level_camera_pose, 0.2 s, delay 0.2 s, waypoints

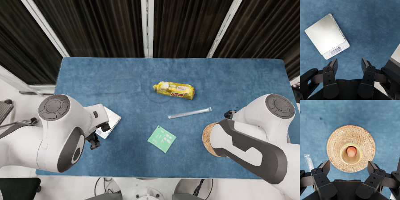R 304 747 165, -2 100 2, 3 2 -100, 75. L -217 721 153, 0 100 2, 44 2 -90, 49. Camera 851, 0 92 38, 100 0 0
R576687291498600502503502400075 L446680288500600502544502410049

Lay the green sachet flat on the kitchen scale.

R577682290500600499502499400075 L465687292500600500559500419043
